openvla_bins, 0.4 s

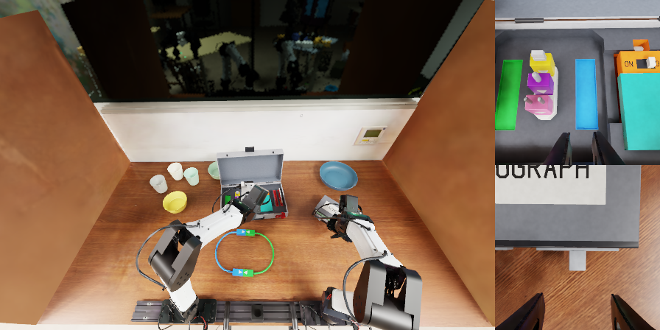R 393 278 811, 28 42 87, 74 48 -47, 40. L -1 165 862, -3 -2 100, 100 -7 3, 15. Camera 878, -2 -68 -74

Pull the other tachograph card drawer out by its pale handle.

131 136 141 126 128 129 109 128 128 128 128 128 128 38
